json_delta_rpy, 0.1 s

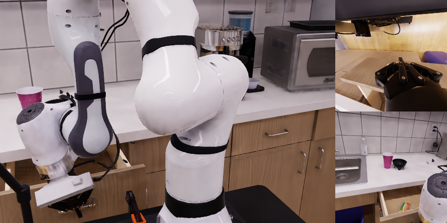R 312 204 64, 14 -25 -96, 1 97 -25, 0. Camera -532 246 666, 88 -32 -35, -34 -94 0

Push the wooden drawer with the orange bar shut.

{"arm": {"position": {"x": 14.6, "y": 0.3, "z": -0.6}, "rotation": {"roll": -0.8, "pitch": -1.7, "yaw": -0.3}, "grip": 0.01}}
